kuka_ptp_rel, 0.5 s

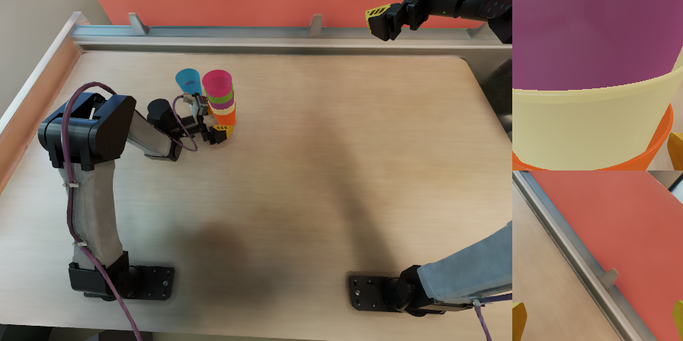R joints -2 108 104 -18 -36 -46, 544 -231 340, 77 57 -29, 62 -58 52, 93. L joints -4 142 63 75 63 2, 473 128 43, 39 -92 -3, -92 -39 2, 93. Camera 55 5 559, 41 3 -91, 4 -100 -1

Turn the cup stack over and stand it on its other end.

L: PTP_REL {A1 -0.08, A2 -0.01, A3 0.03, A4 -0.21, A5 -0.25, A6 -0.09}
L: GRIP(93.0)
